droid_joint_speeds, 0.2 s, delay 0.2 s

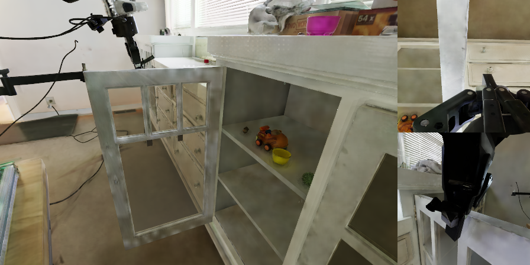R joints 4 8 34 -126 -22 138 66, 470 328 -116, 18 -4 -98, 23 97 0, 0. Camera 216 -380 -4, 53 72 -44, 81 -59 1

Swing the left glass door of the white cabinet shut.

[0.00, 0.00, 0.00, 0.00, 0.00, 0.00, 0.00, 1.00]
